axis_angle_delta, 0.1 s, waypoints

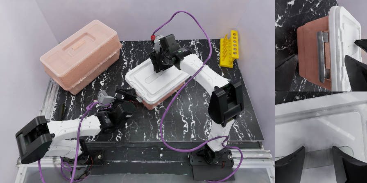R 419 -71 176, 56 33 -76, 49 -87 -1, 50. L 263 84 144, 94 2 -34, 31 -44 84, 88. Camera -176 11 941, 50 3 -86, 1 -100 -3

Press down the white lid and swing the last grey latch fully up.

right position: -1.1 -0.7 -2.8; rotation: -0.59 0.78 -0.19 5.4; gripper: 5.0
left position: 0.4 -0.2 0.6; rotation: -0.72 -0.46 0.52 9.2; gripper: 8.9
